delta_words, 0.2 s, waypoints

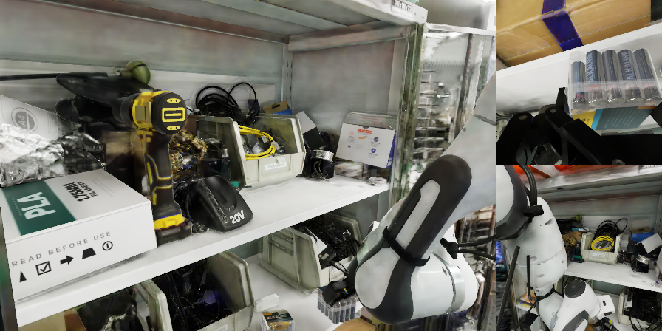R 221 449 667, -21 83 51, -93 0 -38, 74. Camera 536, 0 20 98, 100 -2 0

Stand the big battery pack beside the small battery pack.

R left 25 down 21 away 22 tipaway 1 ccw 2 close 40
